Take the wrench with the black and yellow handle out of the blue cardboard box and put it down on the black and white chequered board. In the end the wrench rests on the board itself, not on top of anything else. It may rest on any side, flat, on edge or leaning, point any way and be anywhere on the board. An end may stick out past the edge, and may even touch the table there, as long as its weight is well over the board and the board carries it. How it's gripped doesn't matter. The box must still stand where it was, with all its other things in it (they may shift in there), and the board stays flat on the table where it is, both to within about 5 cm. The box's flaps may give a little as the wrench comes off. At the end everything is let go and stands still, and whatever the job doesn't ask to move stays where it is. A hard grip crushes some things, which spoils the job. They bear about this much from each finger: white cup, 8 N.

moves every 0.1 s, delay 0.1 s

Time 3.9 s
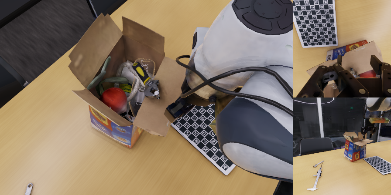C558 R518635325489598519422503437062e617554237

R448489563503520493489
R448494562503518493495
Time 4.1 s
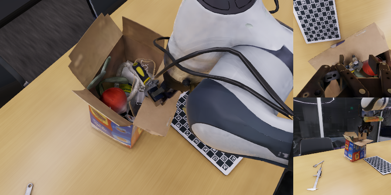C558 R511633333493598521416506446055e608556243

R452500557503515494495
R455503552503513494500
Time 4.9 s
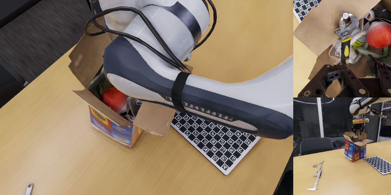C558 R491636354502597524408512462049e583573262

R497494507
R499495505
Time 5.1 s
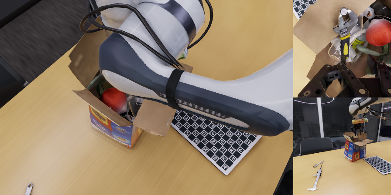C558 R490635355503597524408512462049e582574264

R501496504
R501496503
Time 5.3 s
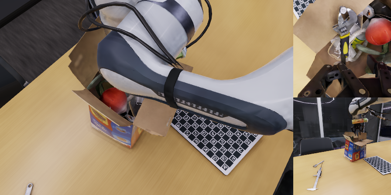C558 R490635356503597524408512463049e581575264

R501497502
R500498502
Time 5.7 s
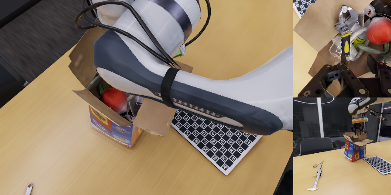C558 R490634356505597525408514463049e580576264

hold
hold
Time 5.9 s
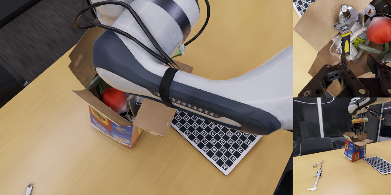C558 R490634357505597525408514464049e580576264

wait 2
R506511504
R512522508
R514534512
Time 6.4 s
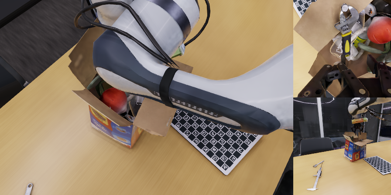C558 R490635357506597525408515464049e580576265

R513542514
R510542512
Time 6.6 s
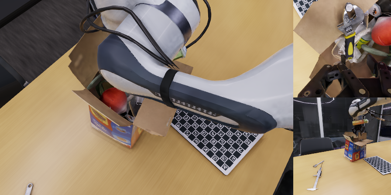C558 R492639359507597525408516465049e580576265

R507538510
R504529507
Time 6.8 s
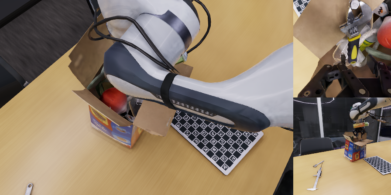C558 R494646361507597525408516465049e580577266

R502522505
R501515503
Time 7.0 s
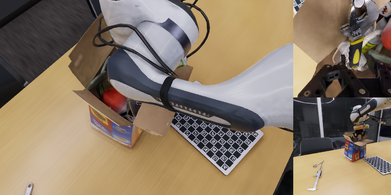C558 R494650362507597524408516465049e580577267

R501511503
R501508502
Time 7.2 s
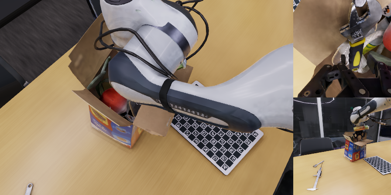C558 R494652362507597524408516465049e580578267

R502507503
R502506502501499503460
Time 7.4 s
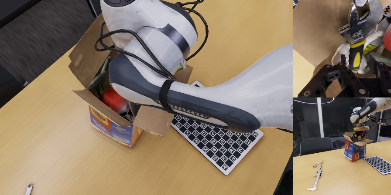C558 R494653362507597524408516464049e580578267

R501505502501499503460
R501504501501499502460
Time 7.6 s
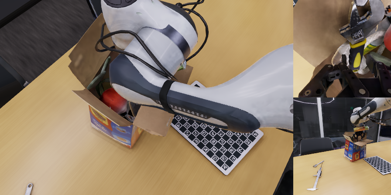C558 R494654363507597525408516464041e580578267

R502503500500500502464
R501502500500500502473
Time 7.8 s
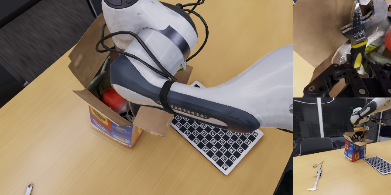C558 R494654363507597525408516464027e580578267

R501502500500500502474
R501502500500499502474
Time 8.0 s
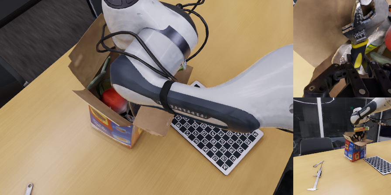C558 R494654363507597525408516464026e580578267

R502502499500500502474
R502501498
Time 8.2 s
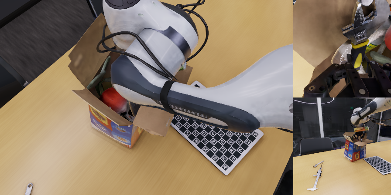C558 R494654364506597526408515464026e580578267

R503501497
R502501497
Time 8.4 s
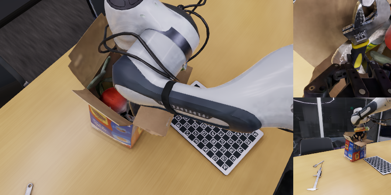C558 R494654364505596526408514464026e580577267

R502501497
R502494498
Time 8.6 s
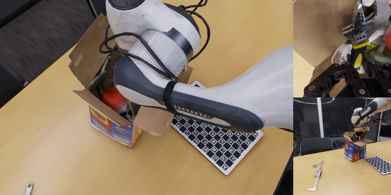C558 R494654364505596526408514464026e581577267

R502488498
R503475497
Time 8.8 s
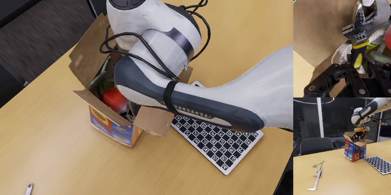C558 R494654363505597526408514464026e581577267

R504462497
R507447496
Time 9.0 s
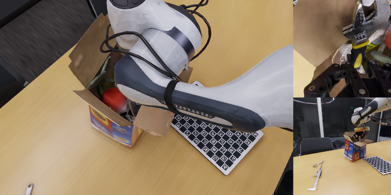C558 R495653363505597526407514465026e581576267

R509436495
R511437495
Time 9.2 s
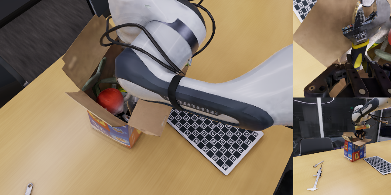C558 R496647363505597526407514466026e583575266

R513443494
R512455494
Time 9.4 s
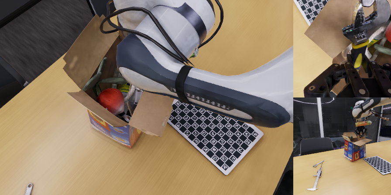C558 R499639362505596526407514466026e585573264

R510465495498497500490
R505477496498497500490
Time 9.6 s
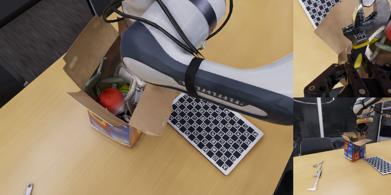C558 R502632362505596526407514466026e587570263

R501485497
R498490497
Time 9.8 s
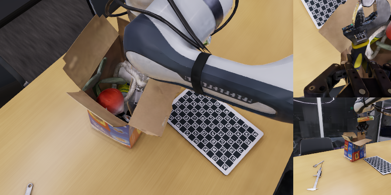C558 R502630362505596526407514466026e587570262

R497491497
R497491497
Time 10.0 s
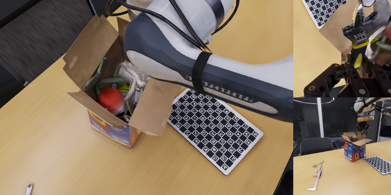C558 R503630362505596526407514466026e587570262

R497491498
R497492500
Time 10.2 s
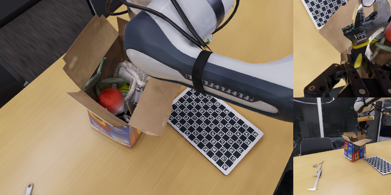C558 R502630361505597525408514464026e587570262

R498495501
R498498501
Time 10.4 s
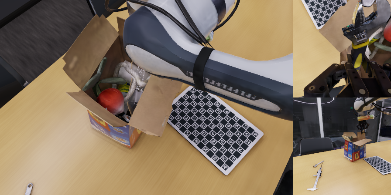C558 R502628361505597525408513464026e588570262

R498501501
R498502502
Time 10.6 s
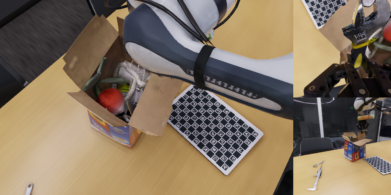C558 R502628361504597524408513464026e587570262

R498502502
R498502502
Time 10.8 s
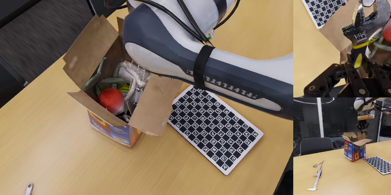C558 R502628361505597525408514464026e587570262

R499502502
R499502501
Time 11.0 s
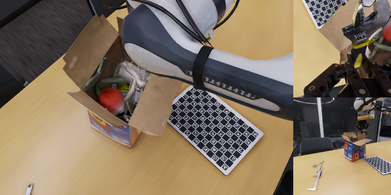C558 R502628361505597525408514464026e587570262

hold
hold
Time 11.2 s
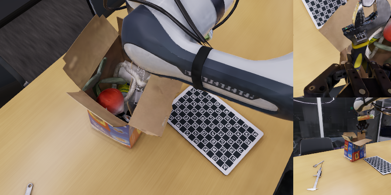C558 R502628361505597525408514464026e587570262

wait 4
R509497490
R518495479
R536495465501500501490
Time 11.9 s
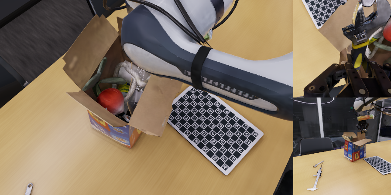C558 R502628361505597525408514464026e587570262

R552495452
R568501448504500504490
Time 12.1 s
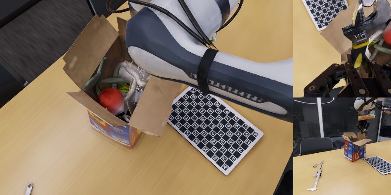C558 R505628358505597524408514463026e590567260

R579509448505500505490
R586522454507500506490
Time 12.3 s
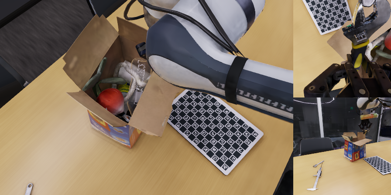C558 R512627353503597524408512463026e598562254

R589534460508499506490
R585546469508498507490
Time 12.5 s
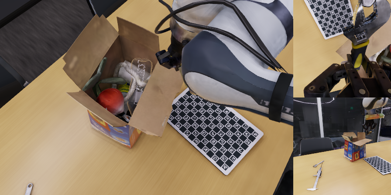C558 R522629349500596526407510464026e607557246

R579555476509497507490
R569562485509496508490
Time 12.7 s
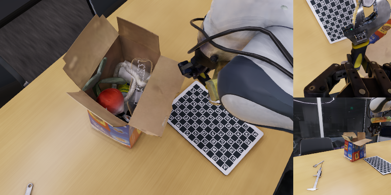C558 R534635347497596529407508465026e616554240

R560566490509496507490
R546571496508495507490
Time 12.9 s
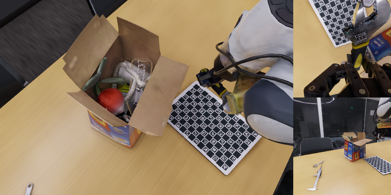C558 R544644347493594532406505465026e622553237

R535573500508495507490
R521575503508495506490
